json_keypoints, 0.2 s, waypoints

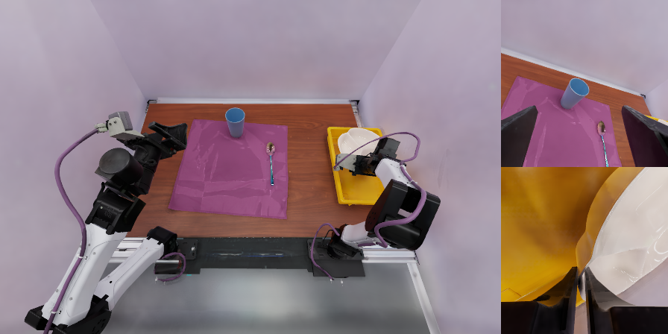R 313 -470 77, 48 -8 -87, 86 -13 49, 7. L 265 233 381, 100 -9 1, -8 -87 49, 87. Camera -110 11 853, 48 -1 -88, 0 -100 0
{"right": {"points": [255.1, -460.7, 181.4, 301.7, -468.2, 70.3, 324.7, -471.6, 83.3]}, "left": {"points": [145.4, 243.4, 380.3, 260.6, 186.5, 407.6, 269.2, 279.4, 355.3]}}

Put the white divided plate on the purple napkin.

{"right": {"points": [255.4, -458.0, 249.0, 311.6, -468.4, 143.0, 328.2, -470.6, 153.9]}, "left": {"points": [145.4, 243.5, 380.2, 260.5, 186.5, 407.6, 269.3, 279.4, 355.3]}}
